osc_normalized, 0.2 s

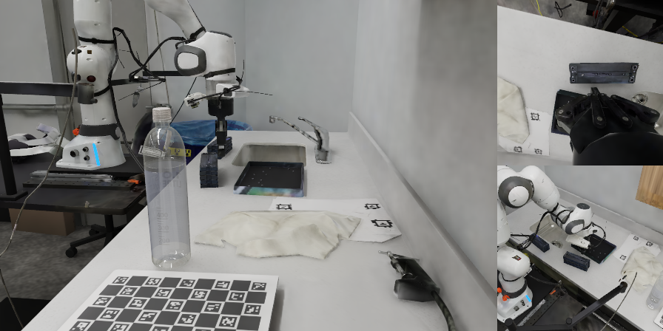R 429 -118 92, -2 -1 -100, -18 98 -1, 3. Camera 635 -1264 387, -10 95 -28, 99 11 -1

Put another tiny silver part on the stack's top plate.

[-0.074, -0.009, -0.030, 0.000, 0.000, 0.000, 1.00]
